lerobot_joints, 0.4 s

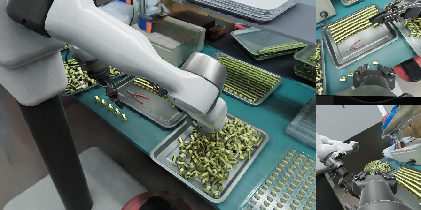R joints -17 32 -67 67 93 25 -80, 367 -130 169, 2 100 4, 89 0 -45, 17. L joints 3 -73 77 -114 -121 9 -81, 253 -74 73, 28 -13 -95, -42 -91 0, 37. Camera -222 -745 764, 55 53 -65, 69 -72 0
{"right_j1.pos": -17.1, "right_j2.pos": 31.9, "right_j3.pos": -66.8, "right_j4.pos": 67.1, "right_j5.pos": 93.1, "right_j6.pos": 25.1, "right_j7.pos": -79.9, "right_grip.pos": 19, "left_j1.pos": 3.4, "left_j2.pos": -73.5, "left_j3.pos": 77.2, "left_j4.pos": -113.7, "left_j5.pos": -121.4, "left_j6.pos": 8.6, "left_j7.pos": -81.0, "left_grip.pos": 42}

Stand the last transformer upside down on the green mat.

{"done": true}
